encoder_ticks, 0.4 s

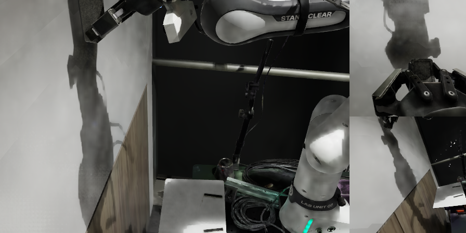R joints -18 -34 23 -125 -1 142 19, 545 67 669, 77 -12 -62, 19 98 4, 51. Camera 311 770 976, 9 -80 -59, -99 -11 0
1848,1657,2305,628,2031,3668,2269,51

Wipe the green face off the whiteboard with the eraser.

1731,1470,2440,356,1988,3733,2515,10
